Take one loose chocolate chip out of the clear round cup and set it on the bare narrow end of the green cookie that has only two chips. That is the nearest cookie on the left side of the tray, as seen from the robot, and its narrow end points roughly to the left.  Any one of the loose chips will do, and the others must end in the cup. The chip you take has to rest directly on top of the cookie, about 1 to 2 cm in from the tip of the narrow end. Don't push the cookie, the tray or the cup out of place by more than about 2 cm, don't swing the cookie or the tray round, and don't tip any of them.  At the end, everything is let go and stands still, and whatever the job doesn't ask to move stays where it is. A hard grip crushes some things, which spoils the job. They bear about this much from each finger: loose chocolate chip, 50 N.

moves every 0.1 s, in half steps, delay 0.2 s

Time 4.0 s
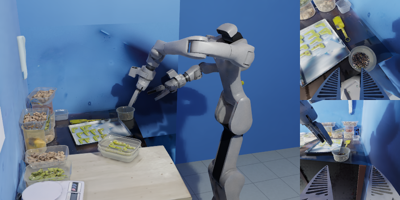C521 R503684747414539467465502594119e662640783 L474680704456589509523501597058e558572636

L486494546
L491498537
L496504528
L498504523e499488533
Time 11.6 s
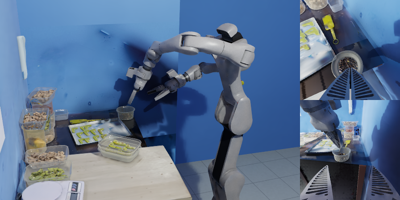C521 R503684747414539467465502594119e662640783 L470685722457590508518500598000e554572656

L497494501500500500505
L499494502500500500505
L499496502500500500505
L500498500500500500505
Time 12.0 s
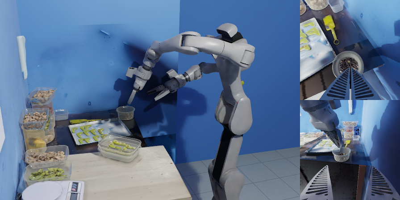C521 R503684747414539467465502594119e662640783 L470685721457590508518500598000e554572656

L500498500500500500505
L500498500500500500505
L500500500500500500505
L500500500500500500505
L500500500500500500505
L486520493499500502511
L473538486499502502511
L472550488500504500507
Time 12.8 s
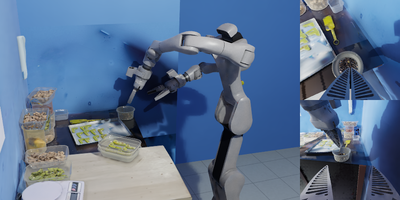C521 R503684747414539467465502594119e662640783 L469685721457590508518500598002e554572657

L479548494
L484542498
L487534500
L490526499
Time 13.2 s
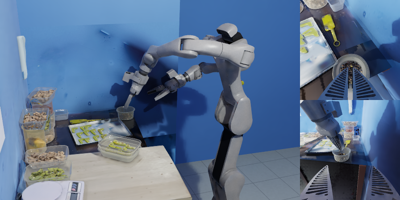C521 R503684747414539467465502594119e662640783 L464692719456590509519500598010e552577658

L492522499
L494520500
L496518501
L496516501
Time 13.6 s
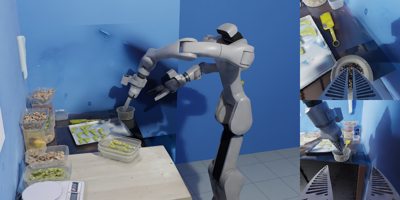C521 R503684747414539467465502594119e662640783 L462697719456590509519500598010e551580660

L494516500
L494516500
L496516501
L500510500
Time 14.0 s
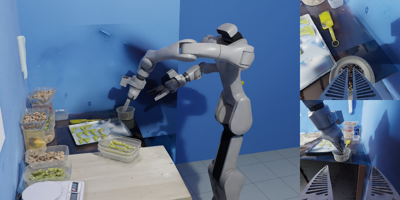C521 R503684747414539467465502594119e662640783 L461699719456590509519500598010e550582662

L501506498
L501504498
L501504498
L501504498
L500504500
hold
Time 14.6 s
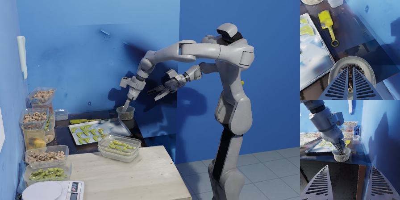C521 R503684747414539467465502594119e662640783 L460700719456590509519500598010e550583662

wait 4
L498502499
L500502500
L500502500
L498502499
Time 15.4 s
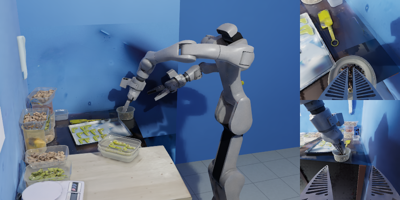C521 R503684747414539467465502594119e662640783 L460701719457590509520500598010e550583662

L498504499
hold
L500502500
L498502499
L498502499
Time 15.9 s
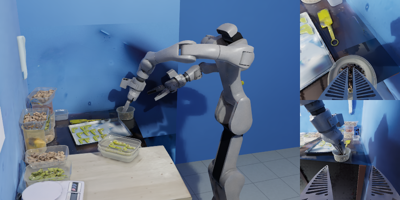C521 R503684747414539467465502594119e662640783 L460701719457590509520500598010e550584663

L500504500
hold
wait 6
L500502500500502500495
L500502500500502500495
